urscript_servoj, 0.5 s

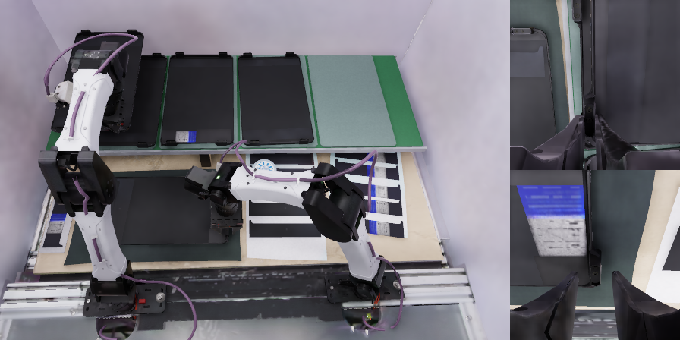R joints 62 118 89 -56 6 64, 170 47 31, 12 1 -99, -4 -100 -1, 29. L joints -2 116 121 -89 -27 -90, 407 334 189, 10 45 -89, 99 -3 10, 10. Camera -180 19 963, 49 -6 -87, -6 -100 3
servoj([1.0819, 2.0637, 1.5469, -0.9773, 0.1060, 1.1155]) # right
rq_move(173) # right
servoj([-0.0433, 2.0310, 2.1155, -1.5462, -0.4714, -1.5785]) # left
rq_move(227) # left

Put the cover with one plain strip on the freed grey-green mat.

servoj([1.0804, 2.0695, 1.5315, -0.9679, 0.1037, 1.1137]) # right
rq_move(255) # left
